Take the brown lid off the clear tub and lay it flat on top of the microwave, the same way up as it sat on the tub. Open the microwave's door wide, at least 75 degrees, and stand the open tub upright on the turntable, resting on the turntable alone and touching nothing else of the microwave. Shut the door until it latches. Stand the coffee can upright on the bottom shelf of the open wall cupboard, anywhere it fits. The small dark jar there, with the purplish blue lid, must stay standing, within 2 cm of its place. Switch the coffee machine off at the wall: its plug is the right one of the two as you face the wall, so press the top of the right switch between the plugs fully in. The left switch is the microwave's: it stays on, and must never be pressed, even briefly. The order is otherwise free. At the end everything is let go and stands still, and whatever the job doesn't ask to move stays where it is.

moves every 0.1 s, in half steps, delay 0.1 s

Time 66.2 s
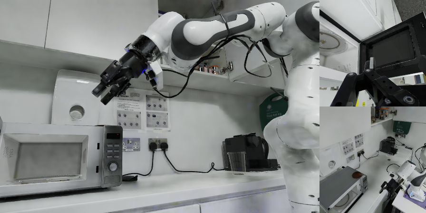C485 R459463377431572502497500400075e617406386

R544496530502506513508
R536496526501506512500
R531496522503504510500
R525494521503504510500
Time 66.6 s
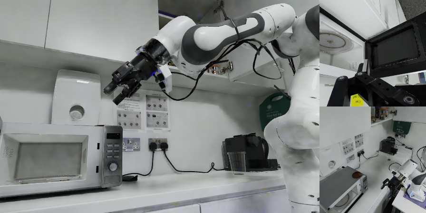C485 R464462381429570504494499400088e623408386

R521494519503504510500
R521494519503504510500
R520494517503504510500
R518494514503502508500
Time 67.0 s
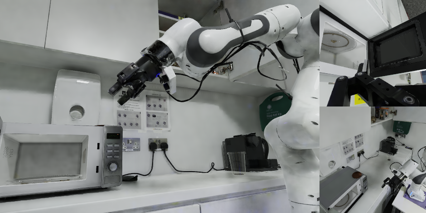C485 R467462383427568505492499400088e627409385

R513496511503502508500
R508496507504500505500
R505496506504500505500
R502496506504500505500
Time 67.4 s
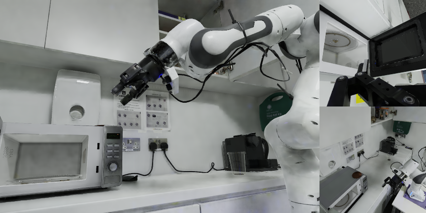C485 R468462384426567506491499400088e629410385

R502496506504500505500
R502496506
R502498506
hold
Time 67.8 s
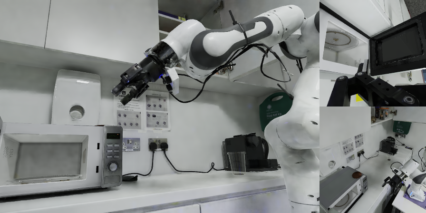C485 R468462384426566506491500400088e630410385

hold
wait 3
R498502501e497500500
R498508511499504498500e496498498
R499518526499510496500e492498496
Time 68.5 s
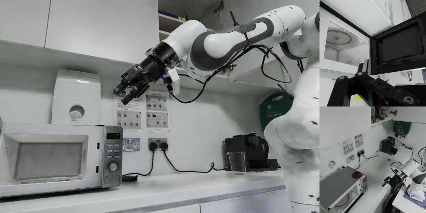C485 R469461385425566507491500400088e630410385

R500530544500516493500e487496492
R503544562499522488500e480494490
R506558580498528484500e473492487
R511568596497534482500e468490486
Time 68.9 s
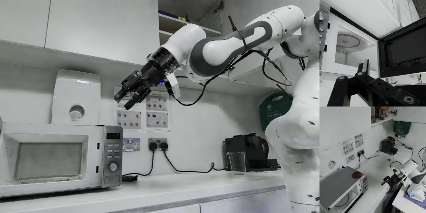C485 R469465392427567513483500402088e629410383

R517576611497542480500e462490486
R525582625496548478500e458490486
R535584638498552477500e453488487
R547588649499556478500e450488489
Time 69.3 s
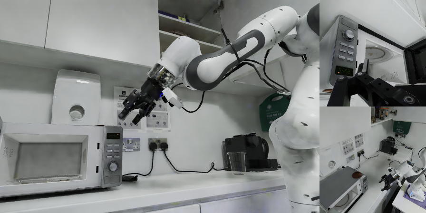C485 R473476410437573527462502408088e625409381

R559588658499562478500e447488492
R573590664500566480500e445488496
R588588671504570482500e443490500
R602584673505572484500e441490504
